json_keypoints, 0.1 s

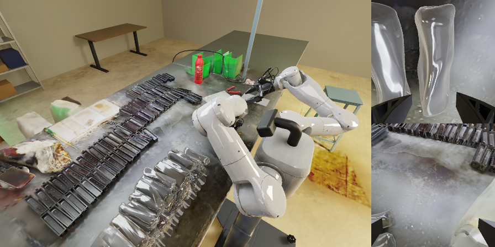R 254 -422 231, 76 28 -59, 36 -93 1, 89. L 287 -220 83, 20 -29 -94, 82 57 0, 53. Camera 30 562 819, 44 -62 -65, -82 -57 0
{"right": {"points": [163.6, -456.0, 301.8, 234.9, -370.8, 230.8, 273.8, -472.9, 231.4]}, "left": {"points": [263.1, -185.8, 195.9, 316.9, -199.4, 83.4, 257.2, -241.1, 83.5]}}

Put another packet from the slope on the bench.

{"left": {"points": [264.0, -184.8, 196.6, 318.0, -198.0, 84.1, 258.3, -240.0, 84.1]}}
